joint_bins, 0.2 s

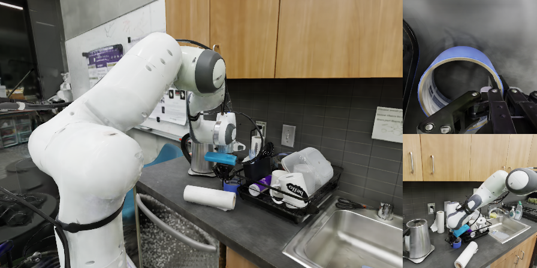R joints 10 48 12 -93 -12 140 7, 639 246 25, 0 1 -100, -36 93 1, 6. Camera -92 -414 507, 65 73 -24, 75 -67 -1

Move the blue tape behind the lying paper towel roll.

128 127 128 127 129 127 128 1
